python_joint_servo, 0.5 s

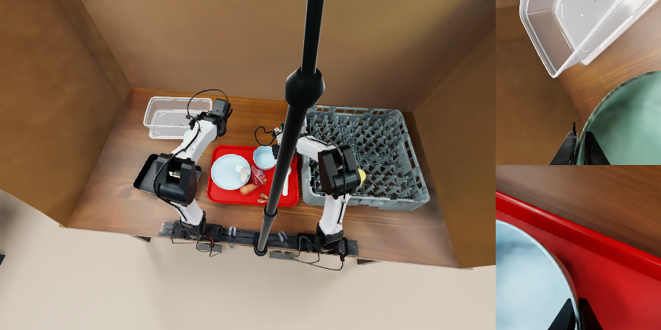R joints 22 113 71 -24 -9 2, 395 -52 48, 29 32 -90, 41 -89 -18, 5. L joints -9 93 74 -50 -49 40, 373 309 221, 39 69 -61, -45 -44 -78, 7. Camera -178 43 992, 47 3 -88, 9 -100 1
right.servo_j([0.389, 1.981, 1.237, -0.411, -0.165, 0.030])
right.gripper.move(0.005)
left.servo_j([-0.160, 1.624, 1.298, -0.868, -0.851, 0.696])
left.gripper.move(0.007)

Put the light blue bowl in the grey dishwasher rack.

right.servo_j([0.303, 1.722, 1.392, -0.751, -0.172, 0.026])
right.gripper.move(0.000)
left.servo_j([-0.388, 1.835, 1.610, -0.901, -0.515, 0.470])
left.gripper.move(0.000)
